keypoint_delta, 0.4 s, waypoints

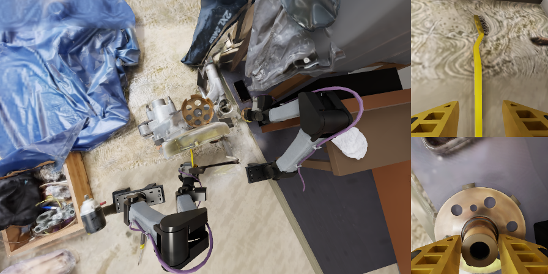R 351 799 220, 0 95 30, 100 0 -2, 31. L -15 783 -95, 10 70 71, 97 -23 8, 37. Camera 849, 9 99 9, 100 -9 0

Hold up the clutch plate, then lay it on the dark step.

R496470478486504490519503487 L500500500505500500496502499
